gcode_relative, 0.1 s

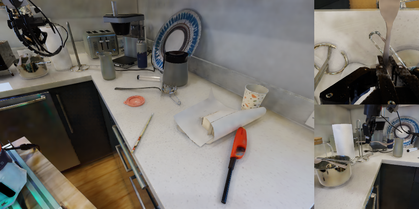R 430 475 190, 14 15 -98, -89 46 -6, 11. Camera 67 -597 405, 68 48 -55, 57 -82 0

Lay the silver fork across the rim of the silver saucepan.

G91 G1 X-1.1 Y14.6 Z0.4 A0.0 B0.1 C0.2 S0.4
